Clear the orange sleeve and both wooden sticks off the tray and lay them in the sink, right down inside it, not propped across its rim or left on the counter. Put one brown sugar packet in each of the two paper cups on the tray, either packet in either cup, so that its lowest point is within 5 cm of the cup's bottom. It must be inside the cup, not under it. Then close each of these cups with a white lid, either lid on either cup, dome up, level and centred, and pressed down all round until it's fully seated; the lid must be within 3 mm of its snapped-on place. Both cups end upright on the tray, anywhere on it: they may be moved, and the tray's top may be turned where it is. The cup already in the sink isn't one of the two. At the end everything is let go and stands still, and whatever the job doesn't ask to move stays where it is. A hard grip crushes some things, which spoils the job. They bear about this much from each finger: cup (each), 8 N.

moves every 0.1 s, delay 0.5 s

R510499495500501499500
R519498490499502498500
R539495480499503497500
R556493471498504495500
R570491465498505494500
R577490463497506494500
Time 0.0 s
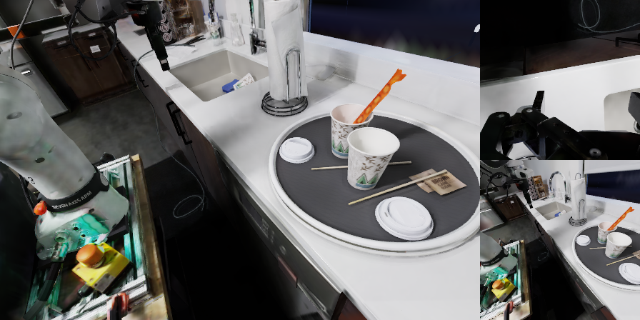C542 R430556424491598517463481591087e358458328

R580490462497506494500
R580491463496506494500
R581491463496505494500
R581492463496505494500
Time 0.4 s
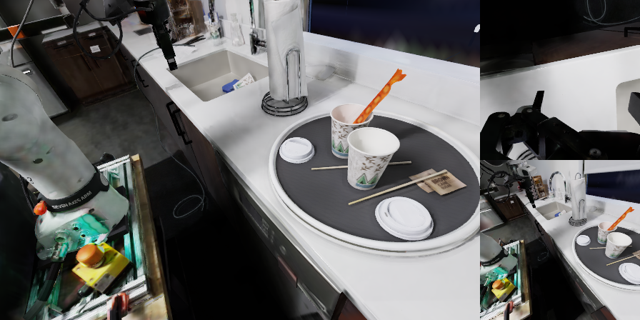C542 R442554418496599516467484593087e359458330

R581492463496505494500
R582492463496505494500
R582492463496505494500
R583492463496505494500
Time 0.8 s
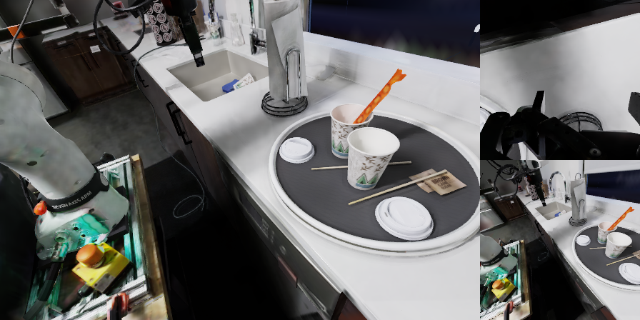C542 R465551406504599513473488596087e364455335

R583492462496505494500
R584492462496505494500
R581493463496505494500
R578493465497505495500
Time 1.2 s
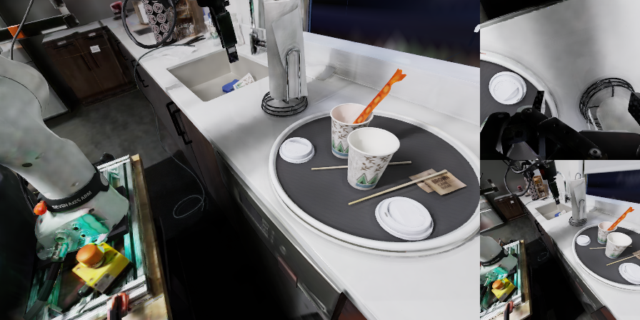C542 R488548394511599510480492598087e374453340

R566495471497504496500
R556496476497503496500
R542497483497501497500
R531498488497500498500
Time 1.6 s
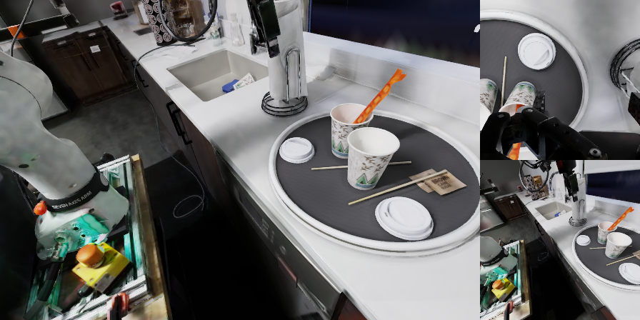C542 R511545383519598506486496599087e387453343

R519499493
R512499495
R507500496
R504500496
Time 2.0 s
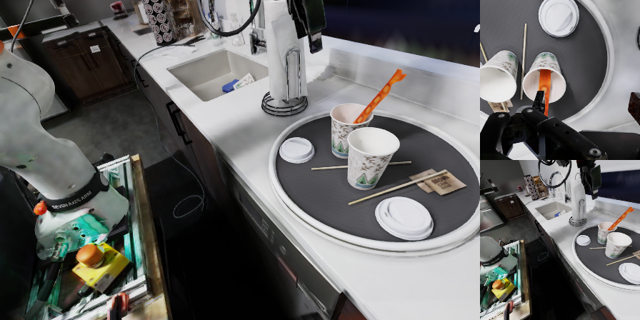C542 R527543375523597504492498600087e397454346

R503501495
R503501495
R502501496
R502501497
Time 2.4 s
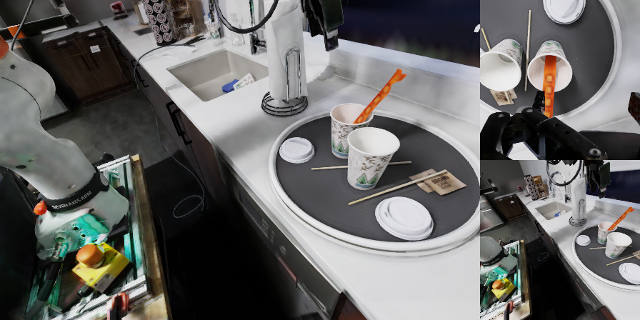C542 R531543375524597503492499600087e401455346

hold
hold
hold
hold
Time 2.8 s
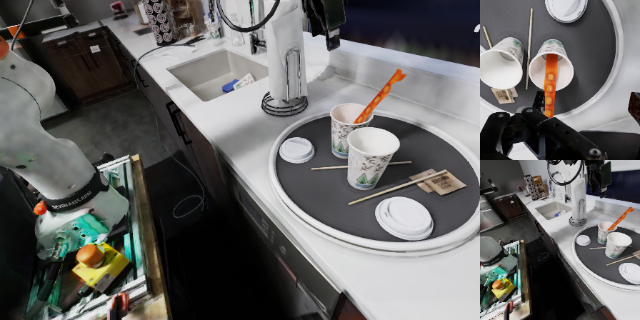C542 R532543374524597502491500600087e402455346

hold
R505506498501501496474
R512512495501501492474
R525525490501501484476
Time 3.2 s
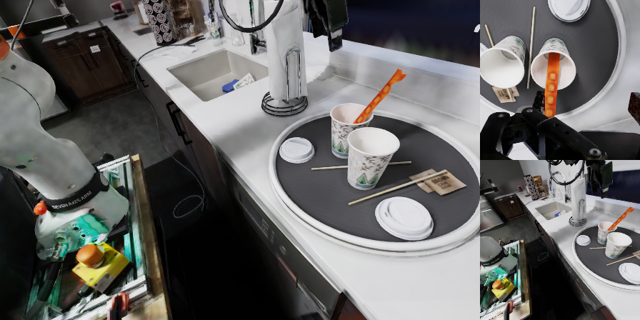C542 R532543374524597502491500600087e402455346

R532538485502501478486
R536548482502502473495
R537553481503502472500
R534550484503503475500
R532546489503503479500
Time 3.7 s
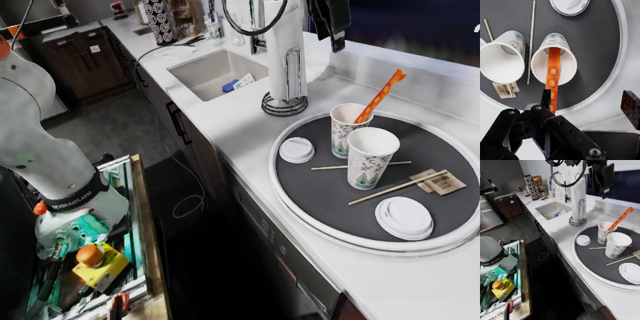C542 R536544373530595502491500600066e404455346

R530539495504502485500
R528533501504502489500
R524524505504501494500
R522516507503501496500
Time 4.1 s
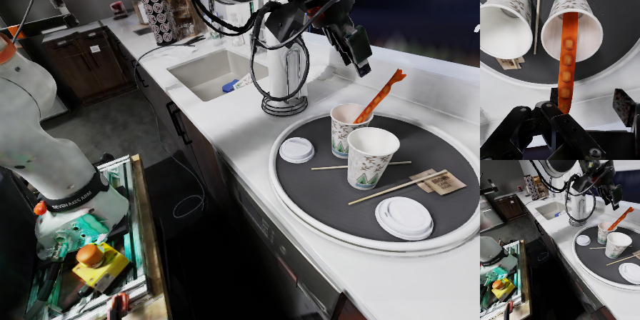C542 R549558367555583503491502600061e412458347

R516507507502501497500
R510501506502501498500
R505498505502502498500
R502496504503502498500
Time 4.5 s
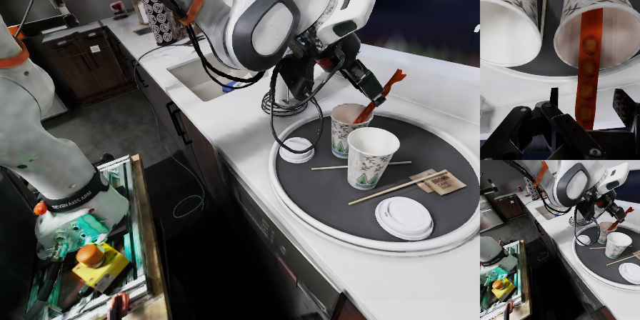C542 R557570364565576504492502600061e423464349

R500497504503502498500
R499497503503501499500
R499499503
R498499502
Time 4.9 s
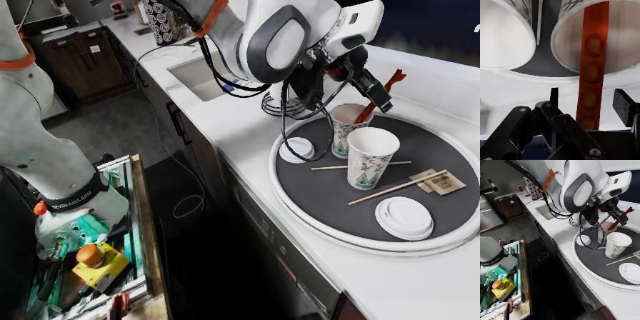C542 R561573364565575504492502600061e428467351

R498499501
hold
hold
R498500499
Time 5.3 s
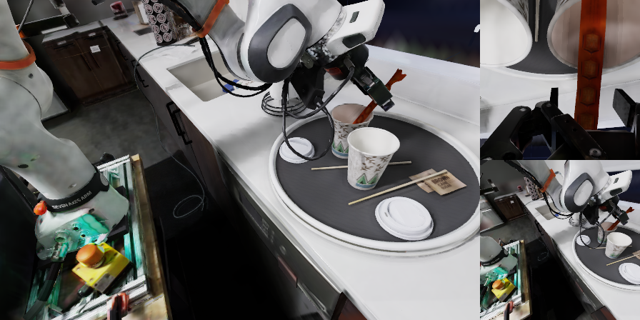C542 R561572365566575504493501600061e428467351

R498500500
R498500500
R498500500
R498500500
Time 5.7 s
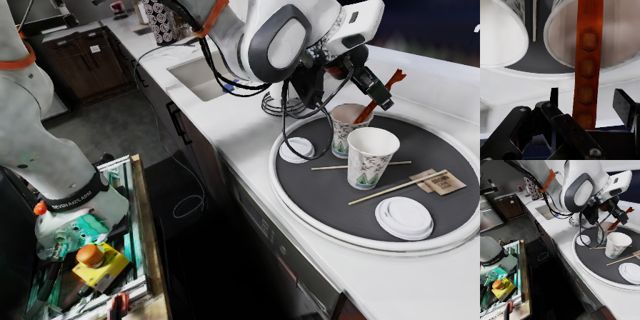C542 R561572365566575505493499600061e428467351

R498500500
hold
hold
hold
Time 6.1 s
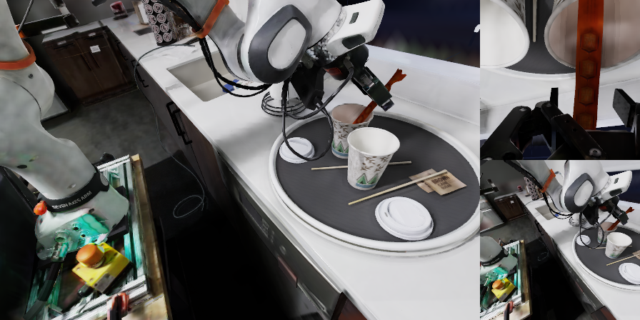C542 R561572365566575505493499600061e429467350

hold
R499498500499500500460
R499498500499500500460
R499499500499500500460
R499499499500500500460
R500500499500500500460
R500500498500501500468
R500500498500501500477
R500500499500500500479
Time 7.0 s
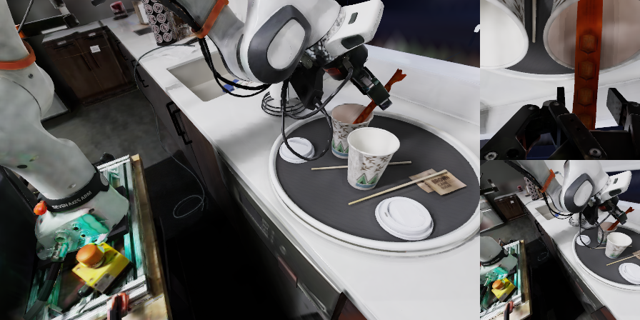C542 R561572366566575505493499600040e428467351

R500500501500500500479
R500500501500500500479
hold
hold
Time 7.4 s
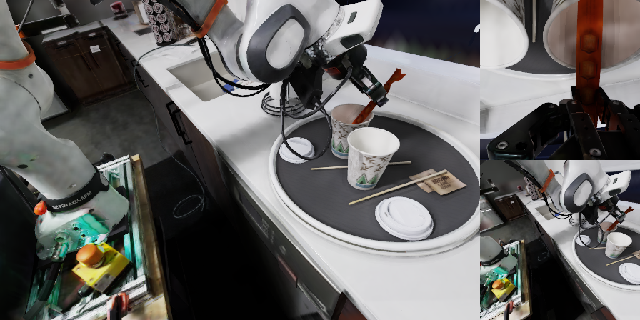C542 R561572365566575505493500600021e428466351

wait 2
R500489500
R500477500
R500454500
R499436499
R499423498
R499417497
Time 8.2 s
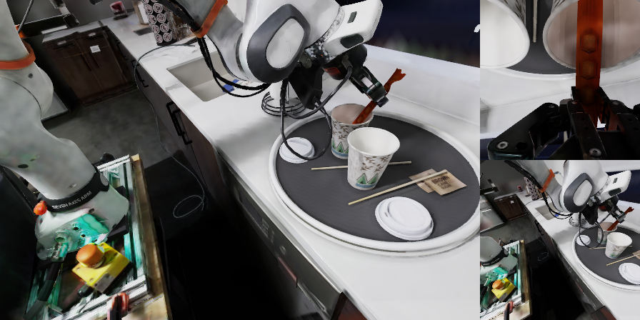C542 R561572366567574505493500600020e427466350

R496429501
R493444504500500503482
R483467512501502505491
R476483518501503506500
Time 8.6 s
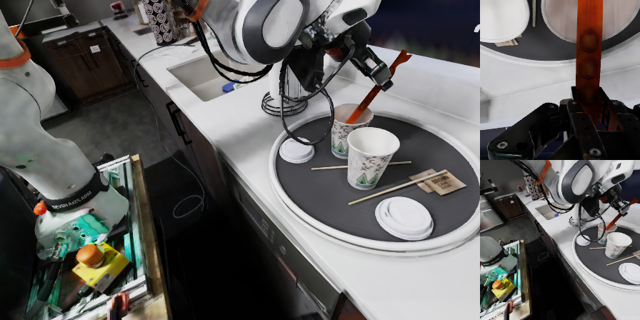C542 R561557366568574505494499600020e420462348

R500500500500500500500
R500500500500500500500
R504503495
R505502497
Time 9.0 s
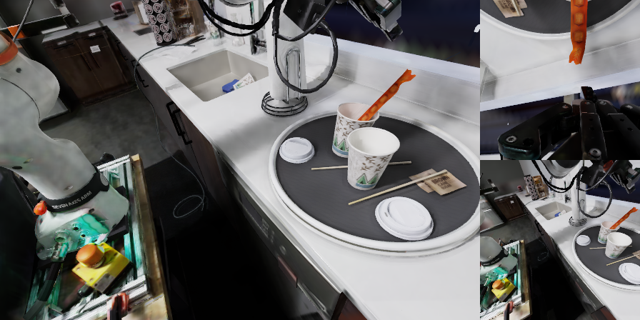C542 R559537367567574505494499600000e409457346

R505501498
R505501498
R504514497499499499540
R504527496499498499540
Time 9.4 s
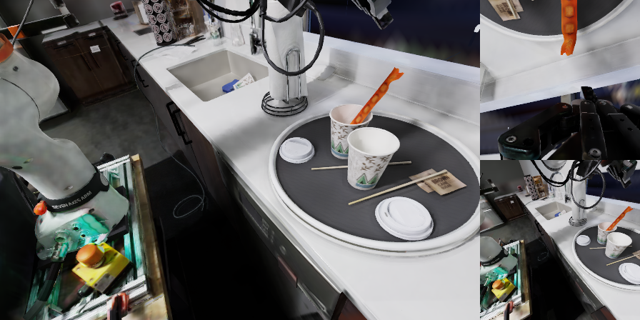C542 R556535369566575505495498600000e406456346

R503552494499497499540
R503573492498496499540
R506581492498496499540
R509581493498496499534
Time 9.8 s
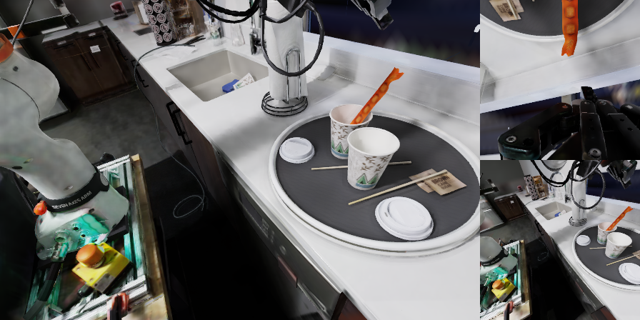C542 R556535368566575505495498600002e407456346

R517566498500498499525
R524553503500499499516
R527535505501499498508
R529523506
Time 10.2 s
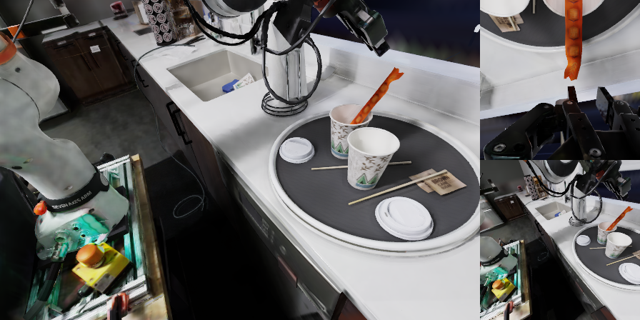C542 R554551366566575506492500600036e412458346

R525512505
R519506503
R515502502
R512501502
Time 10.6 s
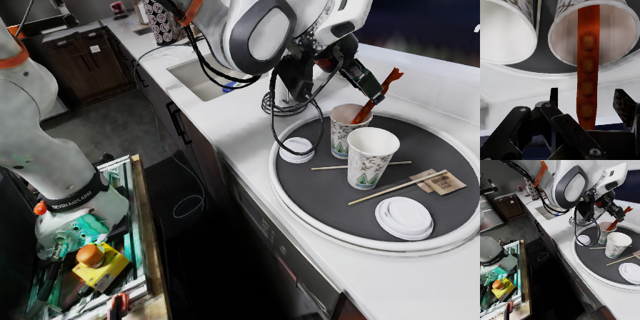C542 R556570365565575507490500599061e423463348

R511501502
R510502502
R509503501
R507503500
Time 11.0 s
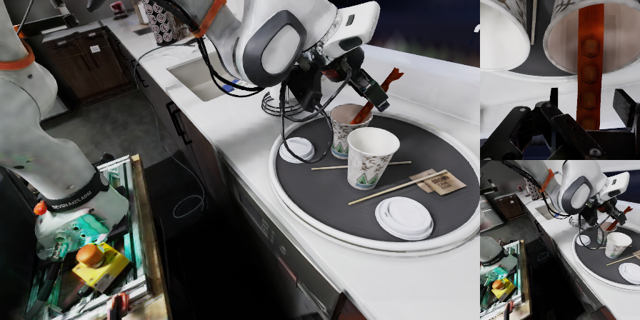C542 R560573366566575507489500599061e428466349

R504502499
R502501499
hold
R499499501
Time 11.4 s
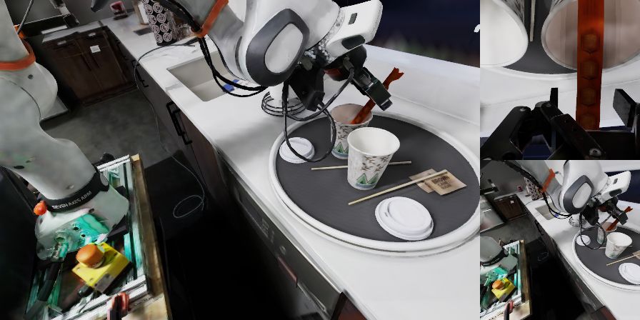C542 R561572366567574507489500599061e429467349

R498498502
R498499502
R498499501
R498499500
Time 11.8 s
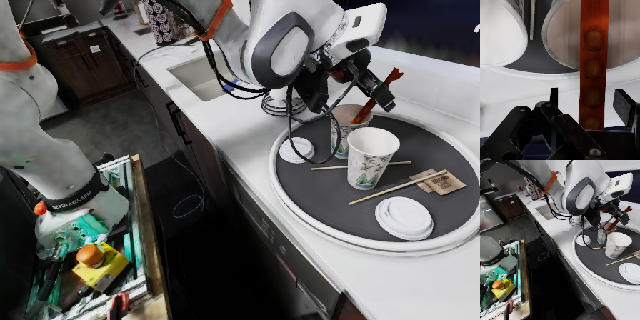C542 R563573366567574507489500599061e431468349

R498499500
R498499499
R498499499
R498499499
R498499500
R498499500
R498499500
R498499500
R498499500
R498500500
R497500500
R497501500
R498501500
hold
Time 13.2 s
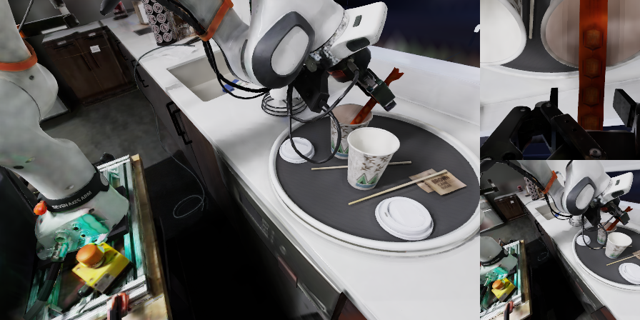C542 R563573366567574507489500599061e430468349

hold
hold
hold
R500500500499500501460
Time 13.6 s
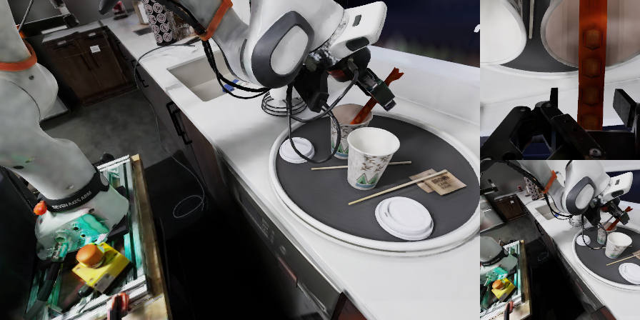C542 R563573366567574507489500599061e430468349

R500500500499500501460
R500500500499500501460
R500500500499500501460
R500500499499500500460
R501500499500500500468
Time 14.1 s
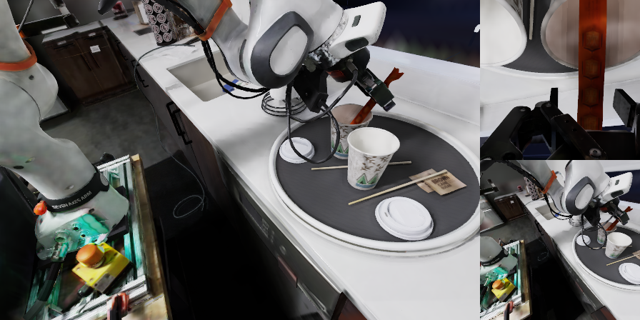C542 R562573366567574507489500599059e430468349

R501500498500501500477
R501501498500501500479
R501500498500501500479
R501500499500500500479
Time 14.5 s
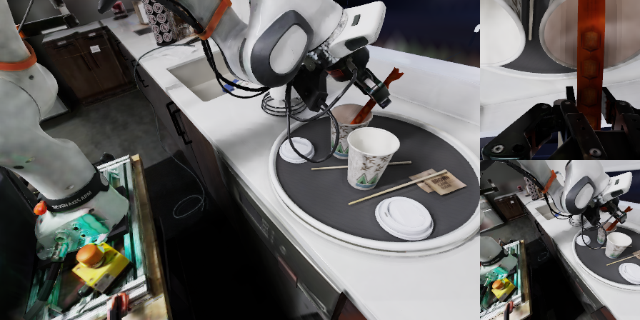C542 R562573367567574507489500599022e430467349

hold
hold
hold
hold
